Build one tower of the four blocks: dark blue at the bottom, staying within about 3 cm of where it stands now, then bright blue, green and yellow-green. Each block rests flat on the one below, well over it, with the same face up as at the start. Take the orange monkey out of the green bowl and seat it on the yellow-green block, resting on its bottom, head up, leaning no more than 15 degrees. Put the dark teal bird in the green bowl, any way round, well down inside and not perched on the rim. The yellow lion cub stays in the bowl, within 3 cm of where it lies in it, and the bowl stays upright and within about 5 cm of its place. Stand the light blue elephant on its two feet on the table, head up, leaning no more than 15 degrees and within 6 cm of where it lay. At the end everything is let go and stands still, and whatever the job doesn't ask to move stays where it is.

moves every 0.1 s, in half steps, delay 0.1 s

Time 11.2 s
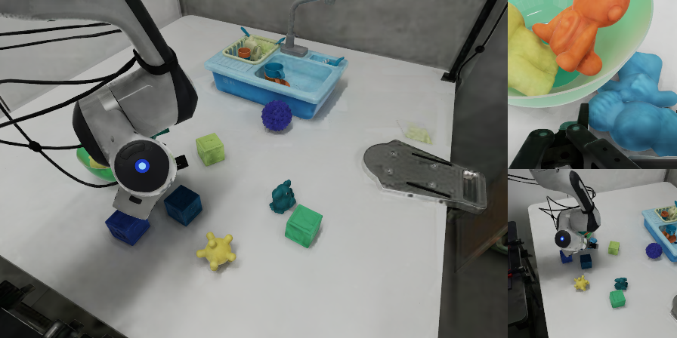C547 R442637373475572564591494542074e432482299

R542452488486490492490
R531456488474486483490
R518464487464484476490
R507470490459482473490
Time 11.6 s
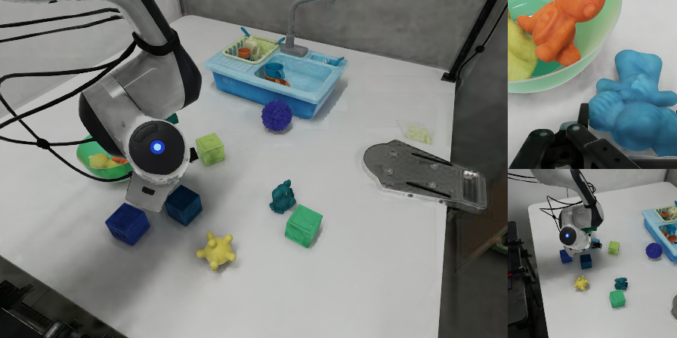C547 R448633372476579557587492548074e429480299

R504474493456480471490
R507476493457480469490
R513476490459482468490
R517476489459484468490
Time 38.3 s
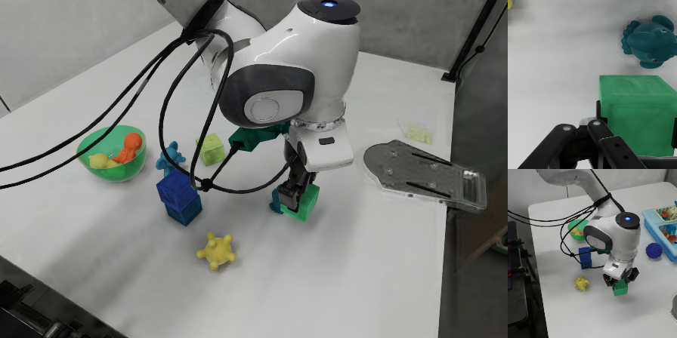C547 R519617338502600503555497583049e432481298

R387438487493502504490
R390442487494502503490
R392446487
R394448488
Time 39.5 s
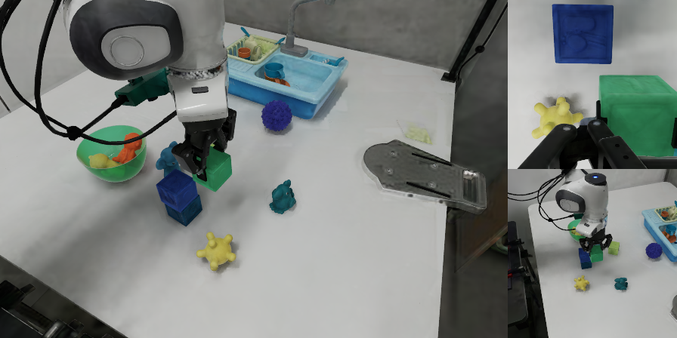C547 R477606345500600501556499583049e410461292

R441478483
R445482485497504500490
R453482485
R459488485
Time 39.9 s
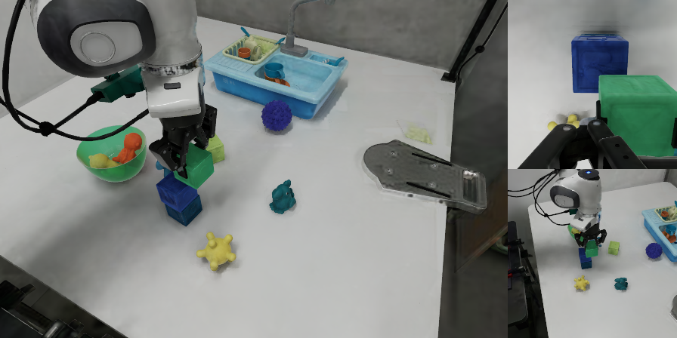C547 R470605346500600501556499583049e406459291

R465490485
R470494485
R472494486
R472496489
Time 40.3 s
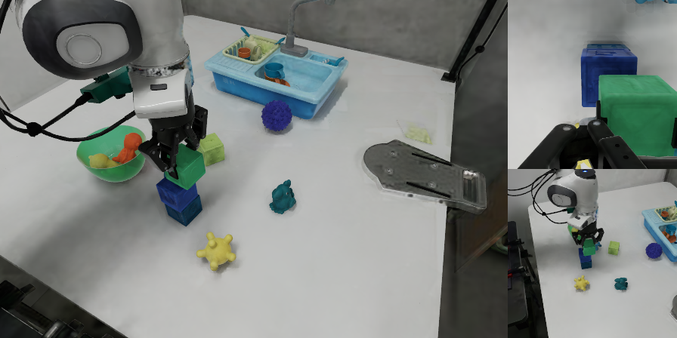C547 R467606346500600500557500582049e405459291

R470496490
R470498493
R474496492
R480494492
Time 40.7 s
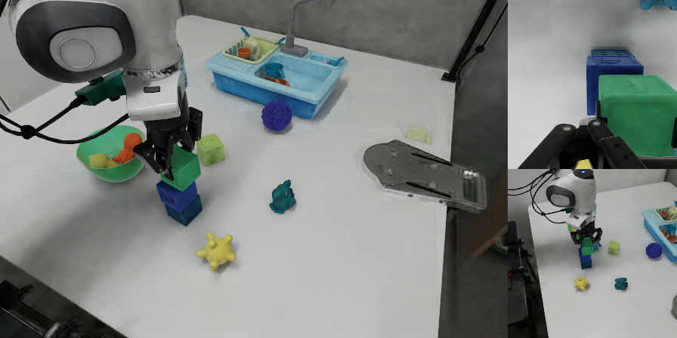C547 R464607346500600500556500583049e404459291

R484492490
R487490490
R487490490
R487490490
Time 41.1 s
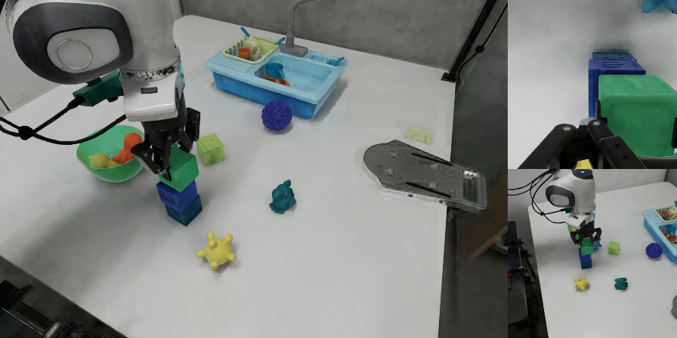C547 R464608346500600500556500583049e404459291

R489490492
R491490492
R496490493
R500492494
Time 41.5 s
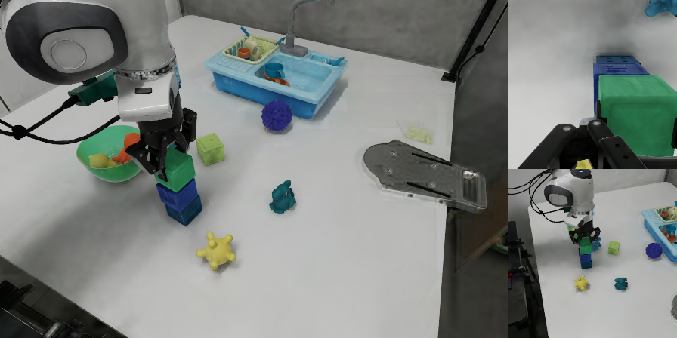C547 R462607345500600500557500582049e403458290

R504496496
R506498497
R504502499
hold
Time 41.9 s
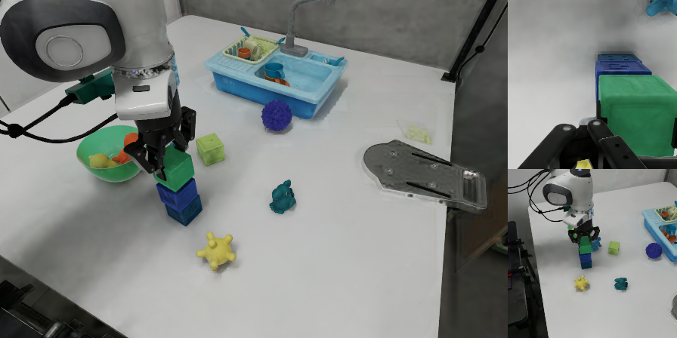C547 R462606345500600500557500582049e403457289

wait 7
R501514501497498500490
R501524501497494500490
R501522501
R500518506
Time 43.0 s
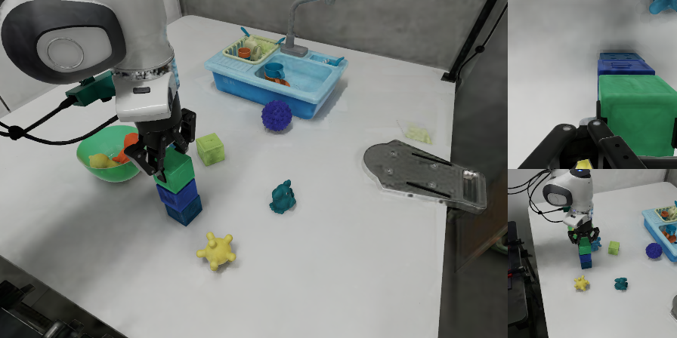C547 R462607344500600499557501582049e403458290

R501512510
R503506514
R503504514503496500530
R503504514503496500530
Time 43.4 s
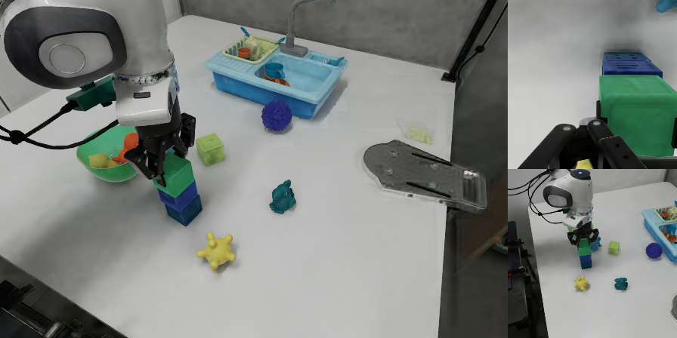C547 R462608343500600498556501583049e403459291

R503504511503496500530
R504504507503498500524
R506504503503498500515
R504504501501500501506
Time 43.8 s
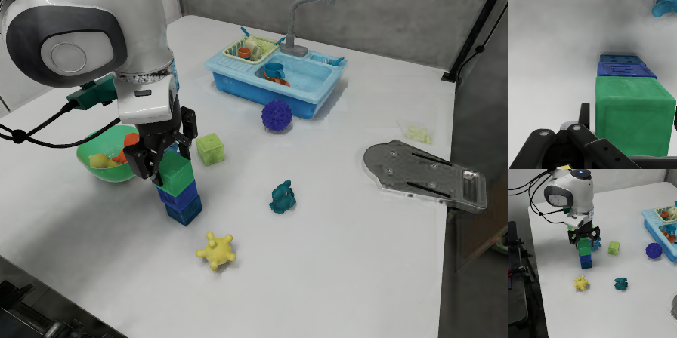C547 R462609345500600499555501584080e404459291

hold
hold
hold
R496498501
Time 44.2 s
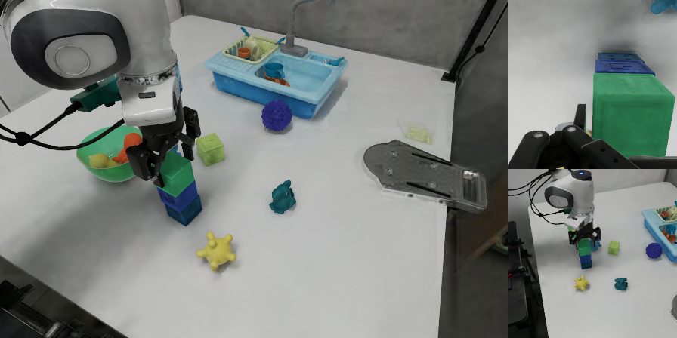C547 R463609345500600499555500584079e404459291

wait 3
R497484497
R497468497
R497440497500496500500
R497414497500492500500
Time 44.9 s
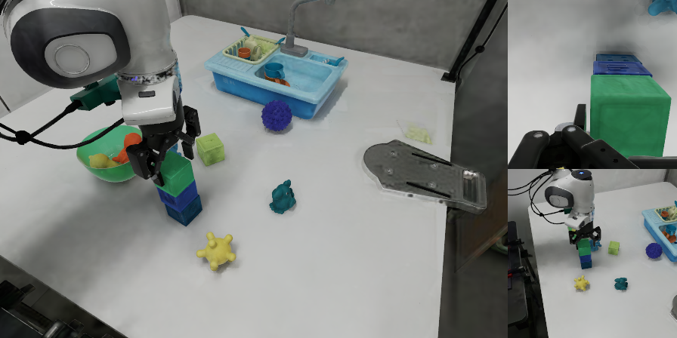C547 R463608346500600500555500584079e404459291

R496404513499478501500
R496406527497468503500
R500430548497458503500
R507458561496454501500
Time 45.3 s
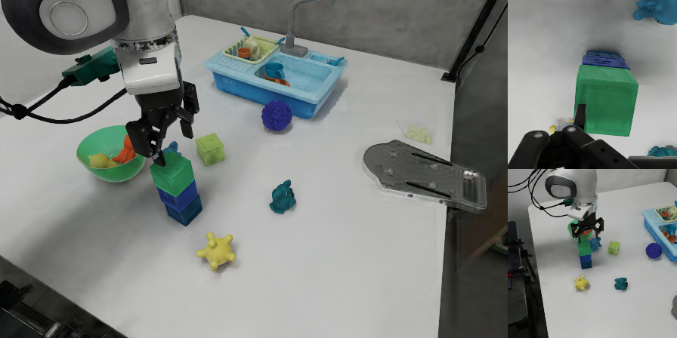C547 R464596351500600502543498590079e403455286

R515488568494452500500
R520510571493450499500
R526530573493450499500
R530542575491450497500
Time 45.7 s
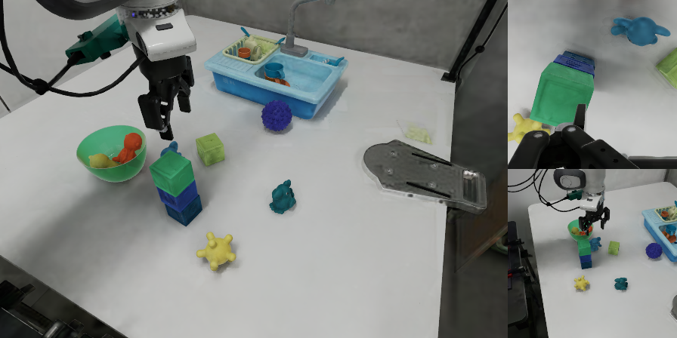C547 R465593363499600503520497598079e404457289

R532550573491450497500
R532554573491450497500
R530558572491448497500
R529560571491448497500
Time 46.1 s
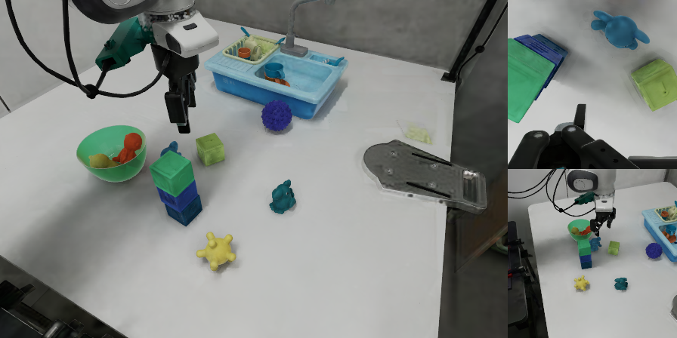C547 R468600374500600503496497600079e408466297

R529566568493448499500
R527568563493450499500
R523552542493464499500
R521552535494466497500
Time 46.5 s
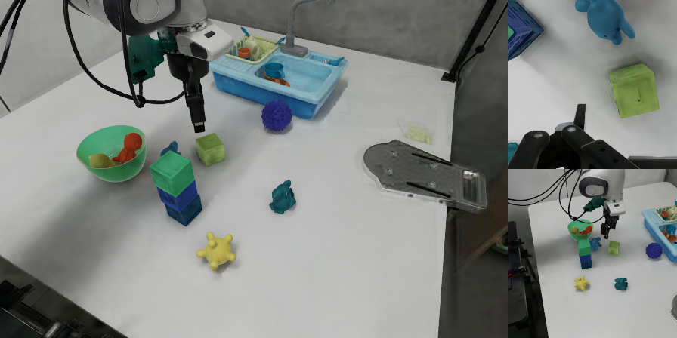C547 R470609383499600503473497596079e412475303

R517548528494468497500
R513546527494468497500
R511536520494476497500
R511534514494482497500
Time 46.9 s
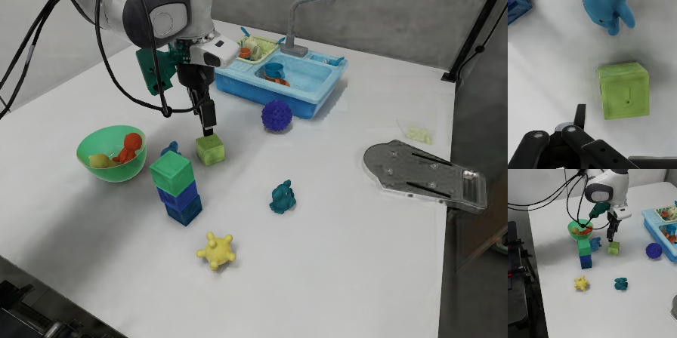C547 R472615388499600503460497592079e415481307

R510530507494486497500
R510528504494488497500
R507526501494488497500
R507524501494490497500
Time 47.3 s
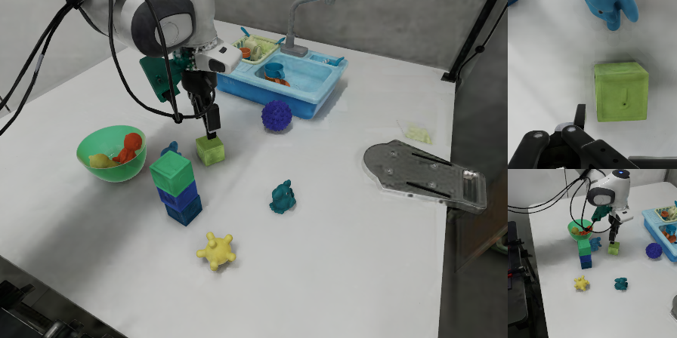C547 R472619389499600502455497589079e417485308

R507524501494490497500
R507524501494490497500
R507520501494492497500
R507514499496494496500
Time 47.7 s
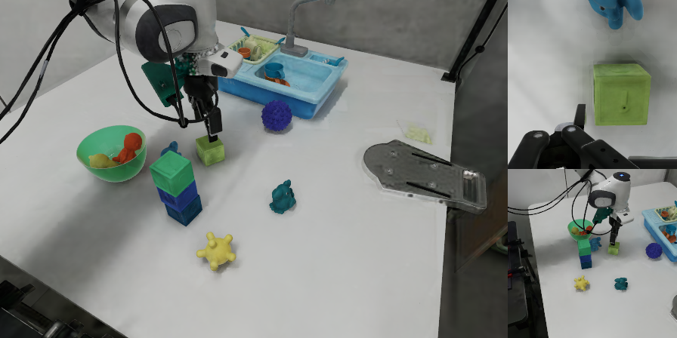C547 R472621390498600502453497588079e417487309

R507510499496496496500
R506506497496496496500
R506504497496496496500
R506504497496496496500
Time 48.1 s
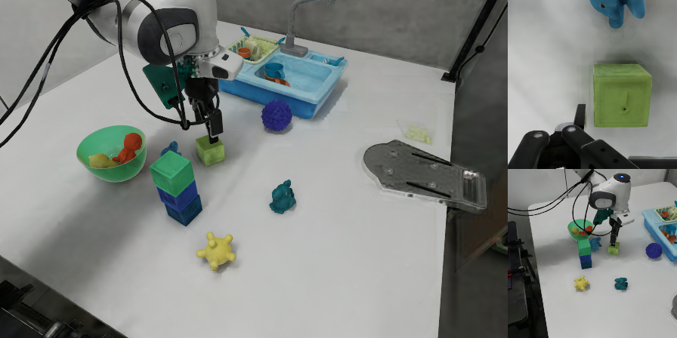C547 R473622390499600502452498588079e418488309

R506504497496498496500
R503504497
hold
hold
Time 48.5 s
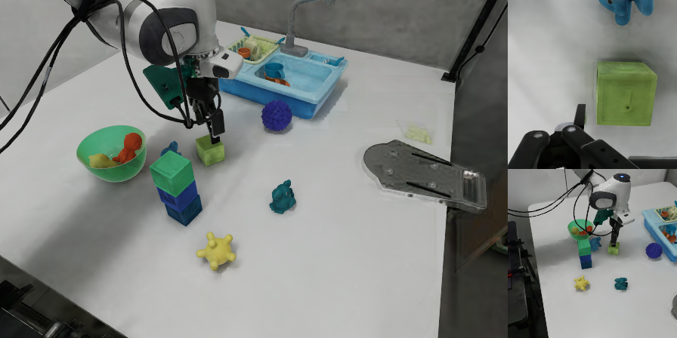C547 R473623389500600500450500587079e418489310

hold
hold
hold
hold
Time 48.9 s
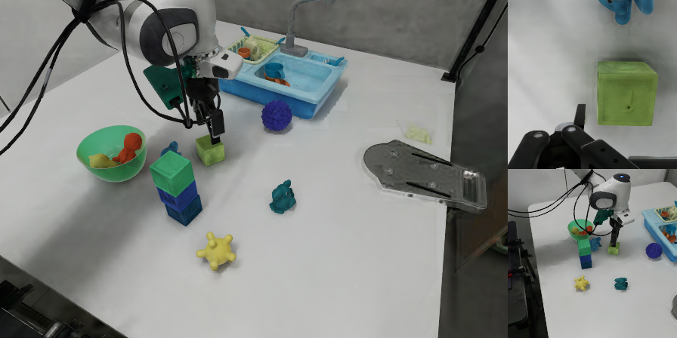C547 R473623390501600500451500587079e418489310

hold
R499518496
R499536496
R500556494
R501568499
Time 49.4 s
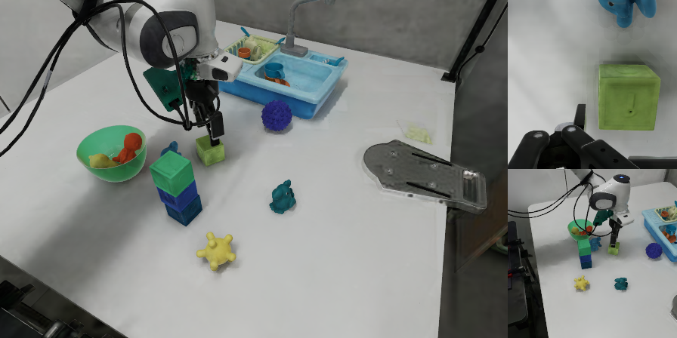C547 R473626388500600499451501587079e418491310

R504568504
R509562508
R510542513
R511524514507502499500
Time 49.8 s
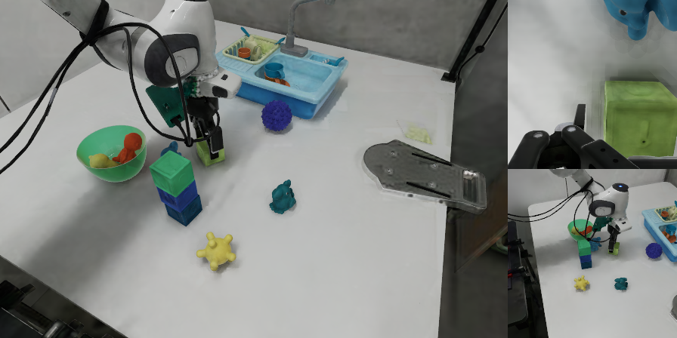C547 R472635387500600497451503587079e419496312

R510508515507502499500
R509500514506502500500
R506500511506502500460
R504502510506502500460
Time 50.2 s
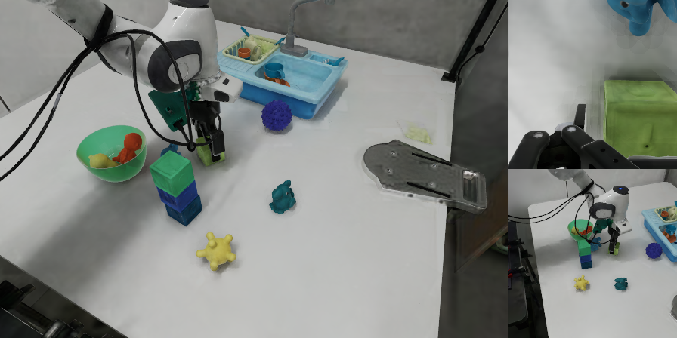C547 R473635388500600498451502587077e420498312

R503504506504502499460
R501504504503500500460
R500504503503500500460
R499502501501500501460
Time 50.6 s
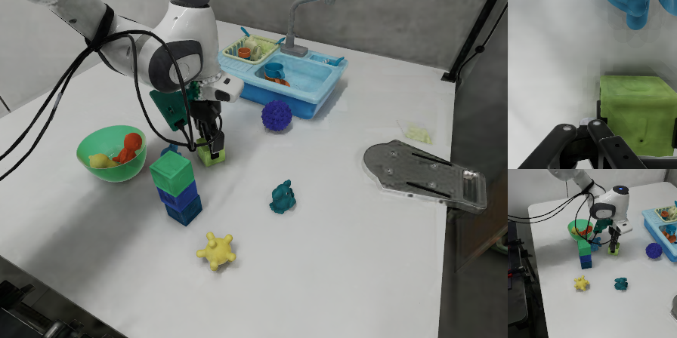C547 R473635389500600499451501587049e420498312

R499502501501500501460
R499504501501500501460
hold
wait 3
R499486501
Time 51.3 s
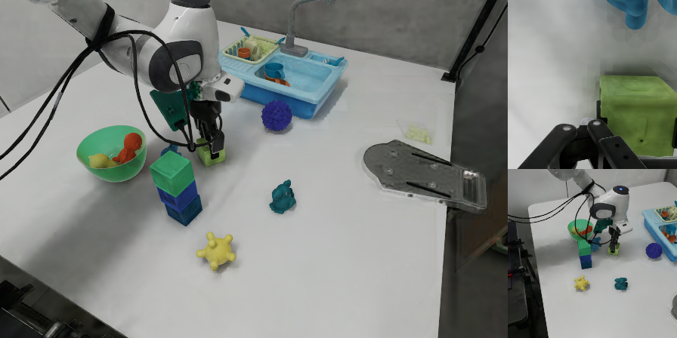C547 R473635389500600499452501588049e420498312

R499470501
R499444499501494499490
R499420496500490500490
R494390483500484500490
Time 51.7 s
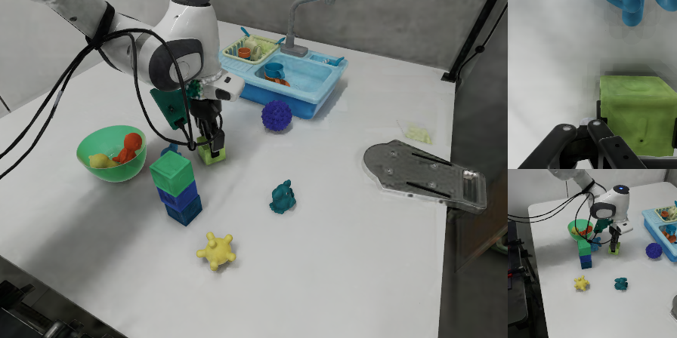C547 R474633390500600501451500587049e420496311

R490370465497478500490
R483360438494474500490
R475358417492472500490
R471364398490472501490
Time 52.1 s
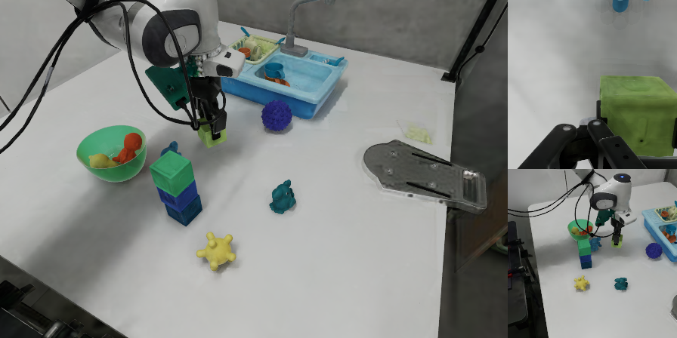C547 R475618391501600504444497583049e419486307

R467370386490472501490
R468404401490478501490
R467412397490480501490
R465418393489478500490
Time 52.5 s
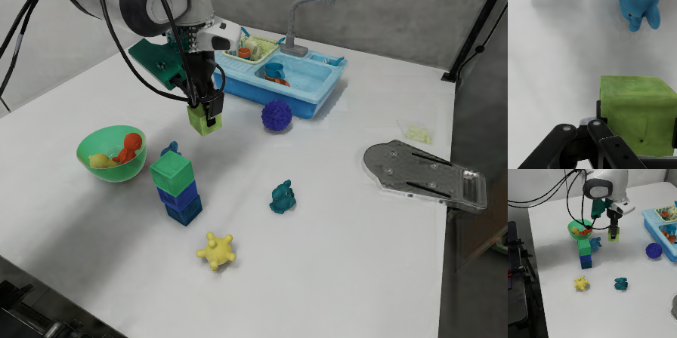C547 R473604383500600504436497577049e417472300

R467418386490476499490
R467414380492476500490
R464418377492476500490
R464422377494476500490
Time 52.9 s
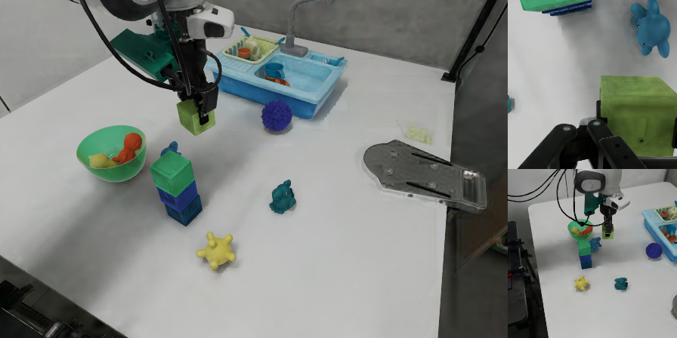C547 R471597374500600502430498571049e415464293

R461432374494476500490
R461442374494476500490
R468456398496482499490
R471470407497484497490
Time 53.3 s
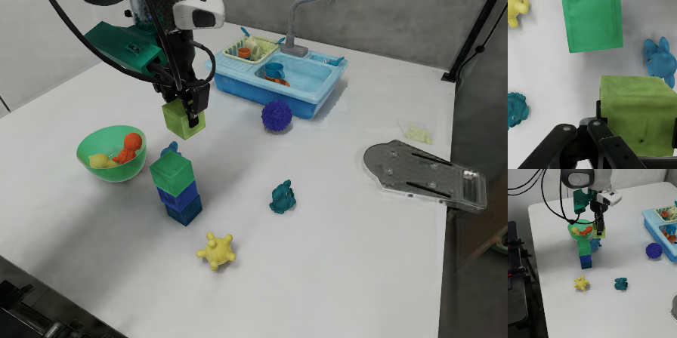C547 R467589360499600501423499563049e412454282

R474482415497484497490
R477490418497484497490
R481490431499486499490
R486496444499490499490
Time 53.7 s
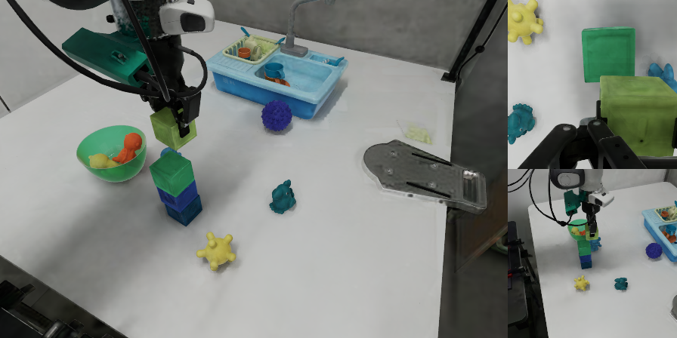C547 R464589352499600500419499559049e411451277

R490500453500492497490
R493504459500492497490
R493506462499492499490
R493506465499492499490
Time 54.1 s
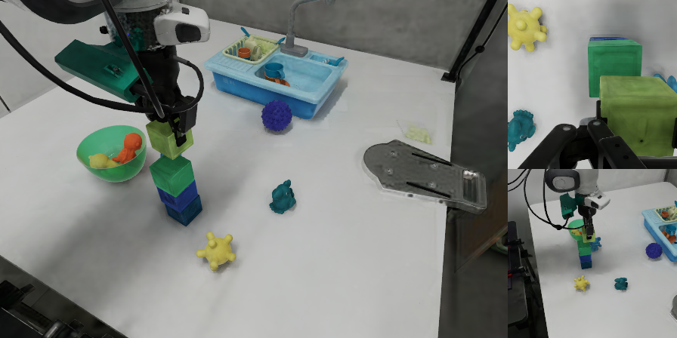C547 R464591350500600500418500558049e410450276

R496506467499494499490
R496508470499494499490
R496506473
R497504475
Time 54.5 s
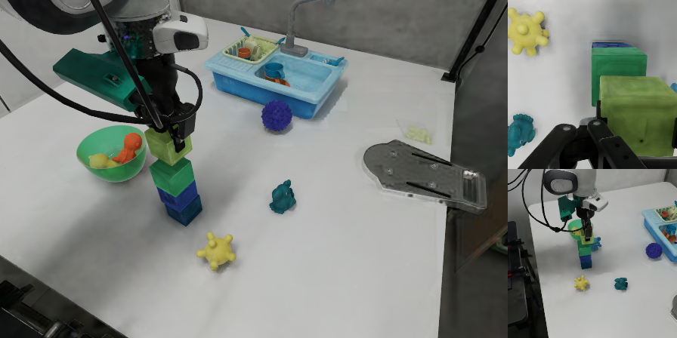C547 R463593348500600500418500557049e410450276

R498500479
R497498480
R498496482
R498496482
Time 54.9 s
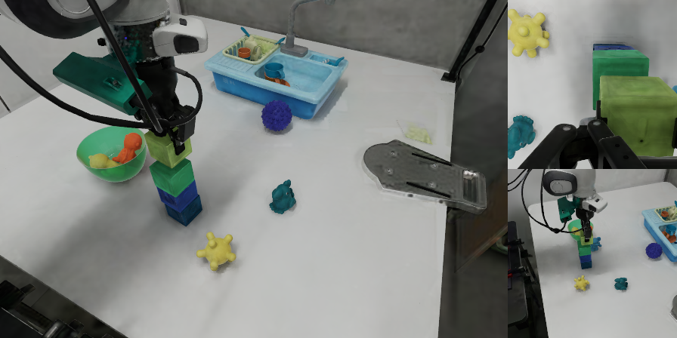C547 R463593347500600500417500556049e410450276

R498496482
R498494484
R499492490
R500490494
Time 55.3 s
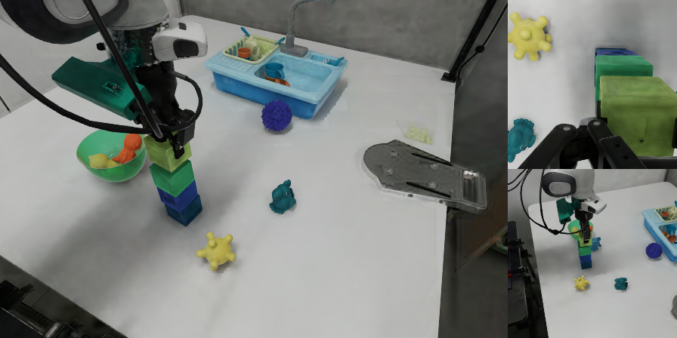C547 R463594345500600499417500555049e410450276

R500490497
R499494499
hold
hold
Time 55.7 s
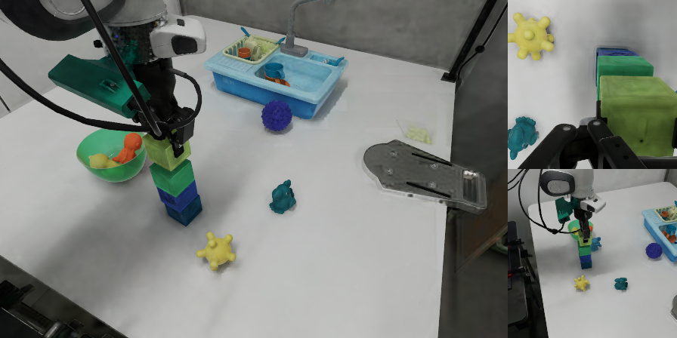C547 R463593345500600500416500555049e410449275

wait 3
R501512501
R501522501500504500490
R501522501
R503522503
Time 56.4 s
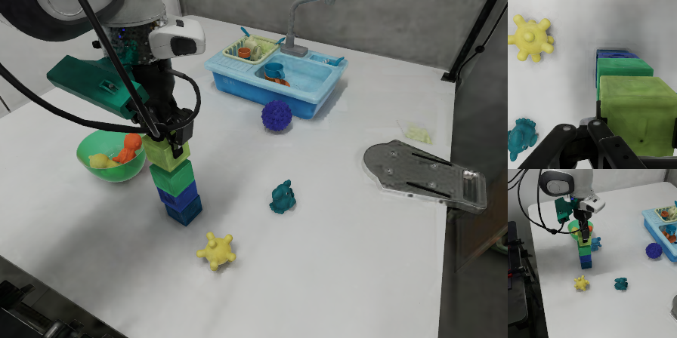C547 R463593344500600500416500555049e410449275

R503518506
R504514507
R503512508503504500530
R503510508503504500530
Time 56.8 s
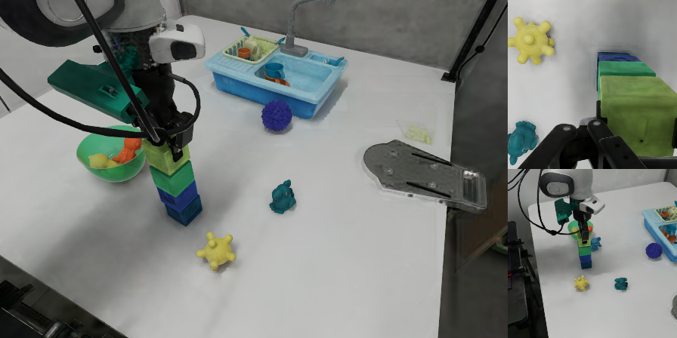C547 R463594344500600499416501555049e410450275

R503510508501504501530
R501508507501504501524
R500506506500502500515
R501502507500500500506
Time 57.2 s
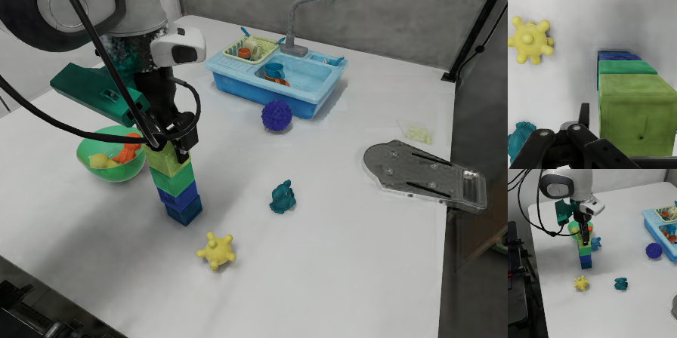C547 R463595344500600500417500556080e411450276

R500500506
R500498506
R499498504
hold
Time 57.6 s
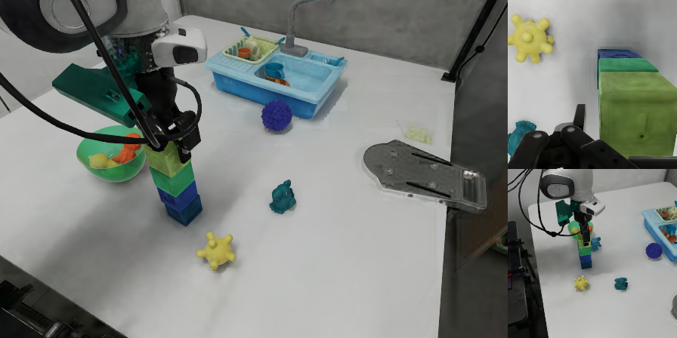C547 R463595345501600500417501556080e411450277

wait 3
R499482499
R499466499
R497436500
R491408497499498499500
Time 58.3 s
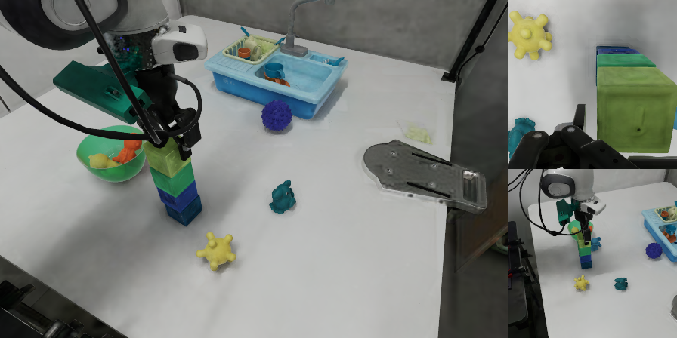C547 R463594346501600501417500556080e410450276

R472406509499496496492
R451414519499494490492
R429446529499494490486
R418474534497492489492
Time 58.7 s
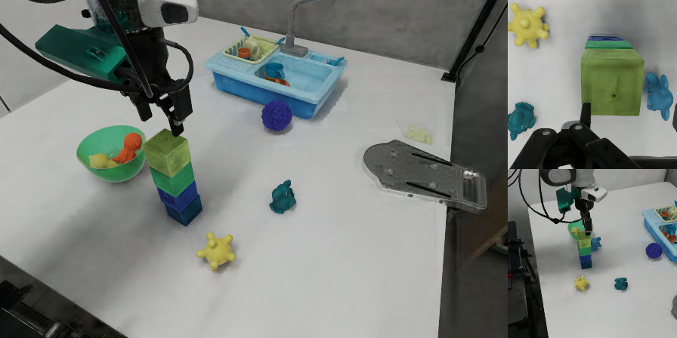C547 R459582352503600502417502555070e407447271

R417500533497492489494
R420516533496492487500
R428526536499492487500
R435534540500492486500
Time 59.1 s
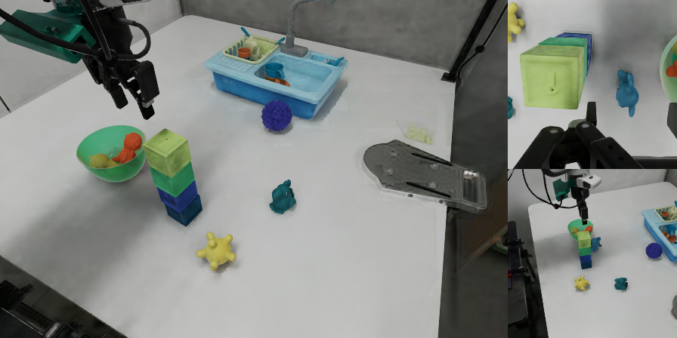C547 R446583359507600501415506553063e403447272

R441540546501492484500
R444544548501492484500
R445548553501492484500
R445550555501492484500
